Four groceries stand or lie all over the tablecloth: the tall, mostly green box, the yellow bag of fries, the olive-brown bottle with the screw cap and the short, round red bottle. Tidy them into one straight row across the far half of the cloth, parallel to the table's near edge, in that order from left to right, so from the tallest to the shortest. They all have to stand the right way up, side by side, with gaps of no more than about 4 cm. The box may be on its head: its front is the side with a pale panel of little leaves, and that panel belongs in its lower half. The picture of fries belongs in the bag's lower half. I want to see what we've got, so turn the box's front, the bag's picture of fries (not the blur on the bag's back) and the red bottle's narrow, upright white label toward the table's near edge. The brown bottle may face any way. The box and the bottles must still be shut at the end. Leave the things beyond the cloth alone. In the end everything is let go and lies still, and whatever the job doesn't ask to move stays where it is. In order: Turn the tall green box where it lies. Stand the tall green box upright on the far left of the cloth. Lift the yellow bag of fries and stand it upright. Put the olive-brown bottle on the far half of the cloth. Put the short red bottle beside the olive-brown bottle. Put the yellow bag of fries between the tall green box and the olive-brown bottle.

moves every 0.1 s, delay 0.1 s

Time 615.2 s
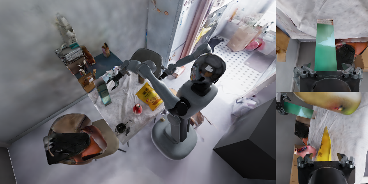C557 R544779449430539441518591538077e666691495 L429744420431550448559498419094e517653395

R489505492e482499503
R490506492
R490506492
R490506491
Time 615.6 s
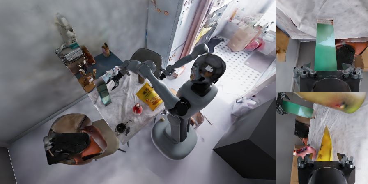C557 R540781446430539440518591537077e660692495 L429744420431550448559498419094e517653395

R489505492
R492503495
R493503495
R492503495
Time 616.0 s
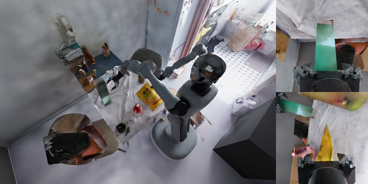C557 R537783443430539440518591537077e657693496 L429744420431550448559498419094e517653395

R492503494
R492503495
R493503496
R494502496
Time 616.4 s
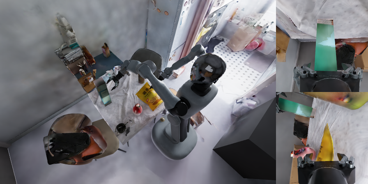C557 R535784441430539440518591537077e654695496 L429744420431550448559498419094e517653395

R494502497
R494502497
R495502498
R496501498
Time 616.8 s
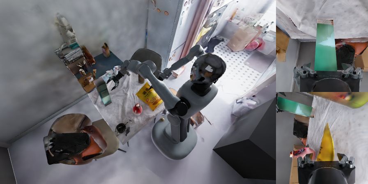C557 R533785440430539440518591537077e651696496 L429744420431550448559498419094e517653395

R495501498
R495501497
R495501497
R496501498
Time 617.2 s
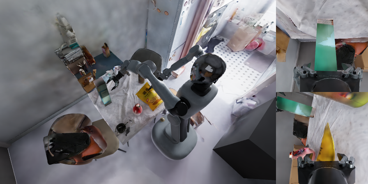C557 R531786439430539440518591537077e650696496 L429744420431550448559498419094e517653395

R495501498
R495502498
R496501498
R496501498
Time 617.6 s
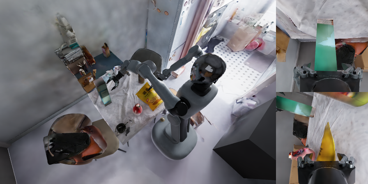C557 R530786437430539440518591537077e648697496 L429744420431550448559498419094e517653395

R495501498e492498500
R497501498e492497500
R499500500500500500460
R499499501500501500460
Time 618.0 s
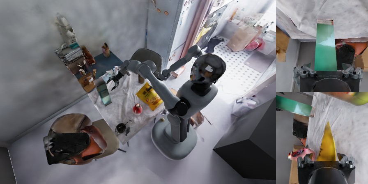C557 R529787437430539440518591537072e646697496 L429744420431550448559498419094e517653395

R499499500500500500460
R500500500500500500460
R500500500500500500460
R500500500500500500460
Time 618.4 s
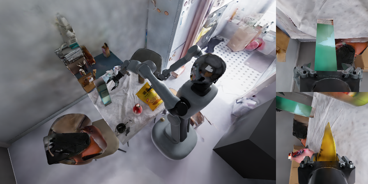C557 R529787437429539441518591537042e646696496 L429744420431550448559498419094e517653395

R500500500500500500460
R500500500500500500460
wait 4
R500495500
R499491500
R494489502499499501490
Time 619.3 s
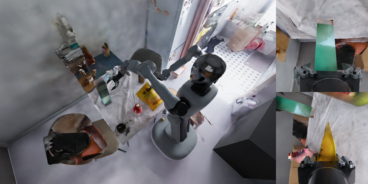C557 R529786437430539441519591538041e646696496 L429744420431550448559498419094e517653395

R489488504499497502490
R485488506500497502490
R487489506
R487487505502498503490
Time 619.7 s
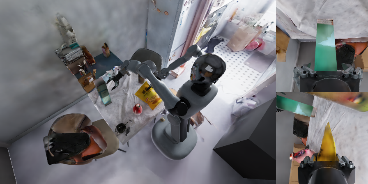C557 R526784439431539439517591538041e644695496 L429744420431550448559498419094e517653395

R487485504503497505490
R485483504503497507490
R486484504503497506490
R486484505504498506490
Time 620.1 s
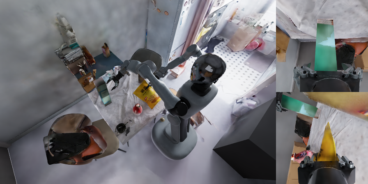C557 R522781440432538438511590543041e642693495 L429744420431550448559498419094e517653395

R488484504503498506490
R490483503503498506490
R491482502504498507490
R490479502505498508490
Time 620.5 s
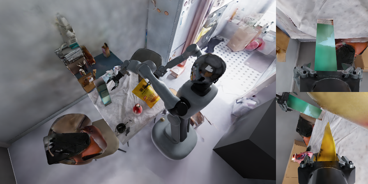C557 R519777442431538438504587549041e640692495 L429744420431550448559498419094e517653395

R491479500504498508490
R492480500504498507490
R494480499504498507490
R495479499505498509490
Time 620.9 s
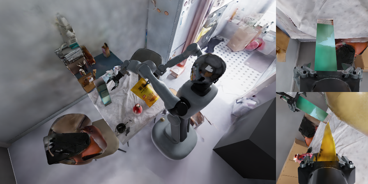C557 R517772443430536439495583555041e641690495 L429744420431550448559498419094e517653395

R496478498505498510490
R497479498505498509490
R498478496505498509490
R499478496505498510490
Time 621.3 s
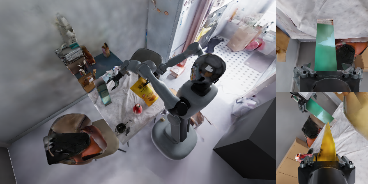C557 R516766442428533440484577562041e643688495 L429744420431550448559498419094e517653395

R501478495505498510490
R501481496504499508490
R502482495504499509490
R503482494506498510490
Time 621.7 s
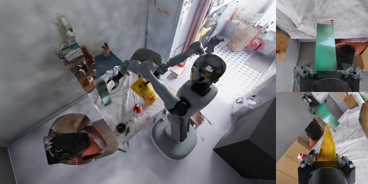C557 R517760441425530441474569567041e646686495 L429744420431550448559498419094e517653395

R505481493506498510490
R503483494504499508490
R505486494504500508490
R507486493505499509490
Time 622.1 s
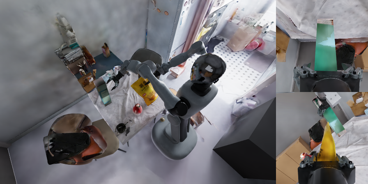C557 R519755439423525442464559573041e650685495 L429744420431550448559498419094e517653395

R509485492505499510490
R507486494505499509490
R508488493504499508490
R508488493505499508490
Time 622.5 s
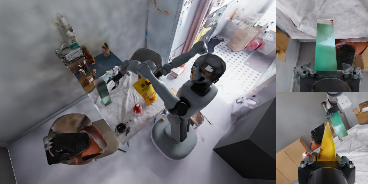C557 R522751437421520442457548576041e654685495 L429744420431550448559498419094e517653395

R509489493504500508490
R508489493504500508490
R506492494503499506490
R505492494502499505490
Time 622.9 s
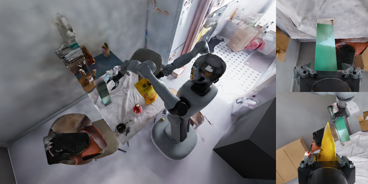C557 R526749434420517443452539579041e658685495 L429744420431550448559498419094e517653395

R505492496502500506490
R506493495502500506490
R506494495502500505490
R505494495502500504490
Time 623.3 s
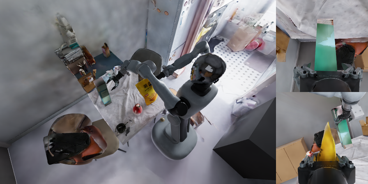C557 R528748433419514443450533580041e659685495 L429744420431550448559498419094e517653395

R504494496502500504490
R504493497502500504490
R503493497501500504490
R503493497501500504490
